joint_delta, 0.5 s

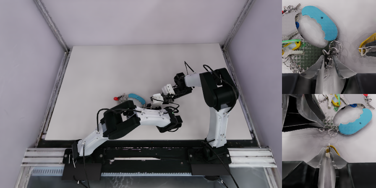R joints 15 121 66 -41 -76 -109, 288 -70 41, -29 93 -24, 92 34 20, 3. L joints -73 136 93 -69 -67 -97, 249 -9 36, 84 41 -37, 34 -91 -24, 11. Camera -115 -1 853, 49 3 -87, 0 -100 -3

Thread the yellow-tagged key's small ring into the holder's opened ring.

R500500500500500500497 L508469451556500470503
